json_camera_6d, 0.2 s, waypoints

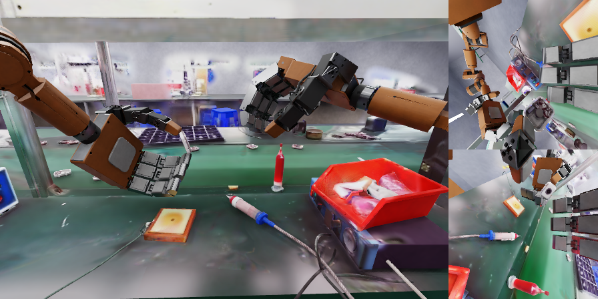R 92 -46 451, -47 88 0, 1 1 -100, 69, tips -131 -46 138, -171 -124 132, -147 -153 130, -123 -178 117. L -106 -10 490, 94 -13 -30, 19 97 17, 45, tips -133 57 131, -148 119 126, -112 135 127, -88 161 116. Base. Camera 364, 0 -94 -35
{"right": {"position": [0.092, -0.046, 0.451], "rotation": [0.883, 0.469, 0.013, 0.009, 0.010, -1.000], "gripper": 0.069, "thumb": [-0.131, -0.046, 0.138], "index": [-0.171, -0.124, 0.132], "middle": [-0.147, -0.153, 0.130], "ring": [-0.123, -0.178, 0.117]}, "left": {"position": [-0.106, -0.010, 0.490], "rotation": [-0.267, 0.222, -0.938, 0.191, 0.966, 0.174], "gripper": 0.045, "thumb": [-0.133, 0.057, 0.131], "index": [-0.148, 0.119, 0.126], "middle": [-0.112, 0.135, 0.127], "ring": [-0.088, 0.161, 0.116]}, "base": [0.000, 0.000, 0.000]}

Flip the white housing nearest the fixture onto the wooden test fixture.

{"right": {"position": [0.092, -0.045, 0.451], "rotation": [0.888, 0.459, 0.014, 0.007, 0.018, -1.000], "gripper": 0.069, "thumb": [-0.130, -0.045, 0.138], "index": [-0.171, -0.124, 0.132], "middle": [-0.146, -0.152, 0.130], "ring": [-0.122, -0.178, 0.117]}, "left": {"position": [-0.106, -0.007, 0.463], "rotation": [-0.183, 0.116, -0.976, 0.308, 0.950, 0.056], "gripper": 0.043, "thumb": [-0.133, 0.057, 0.131], "index": [-0.148, 0.120, 0.126], "middle": [-0.112, 0.135, 0.127], "ring": [-0.088, 0.160, 0.116]}, "base": [0.000, 0.000, 0.000]}
